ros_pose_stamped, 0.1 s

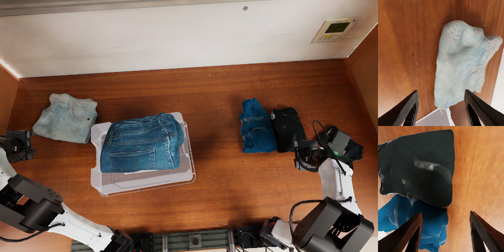R 282 -398 96, 43 3 -90, -90 -2 -43, 55. L 372 582 137, 46 -2 -89, 88 -9 46, 56. Camera 59 13 955, 38 -1 -92, -6 -100 -1
right_pose: {position: {x: 0.2819, y: -0.3977, z: 0.0958}, orientation: {x: -0.698, y: 0.681, z: -0.148, w: 0.165}}
right_gripper: {position: 0.0552}
left_pose: {position: {x: 0.3721, y: 0.5817, z: 0.1372}, orientation: {x: 0.719, y: 0.653, z: 0.169, w: 0.166}}
left_gripper: {position: 0.0557}

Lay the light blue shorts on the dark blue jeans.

right_pose: {position: {x: 0.2819, y: -0.3976, z: 0.0958}, orientation: {x: -0.699, y: 0.680, z: -0.148, w: 0.165}}
right_gripper: {position: 0.0548}
left_pose: {position: {x: 0.3959, y: 0.6051, z: 0.1251}, orientation: {x: 0.740, y: 0.620, z: 0.184, w: 0.185}}
left_gripper: {position: 0.0563}
